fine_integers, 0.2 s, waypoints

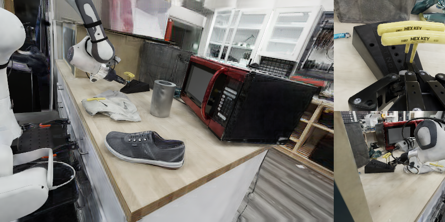R 557 241 53, 90 16 -41, 17 -99 0, 2. Camera 127 -662 311, 61 70 -37, 78 -59 19
55745,24082,5276,-25517,-2140,-16481,220

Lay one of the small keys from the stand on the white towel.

54756,23313,8714,-25529,-2148,-16503,0
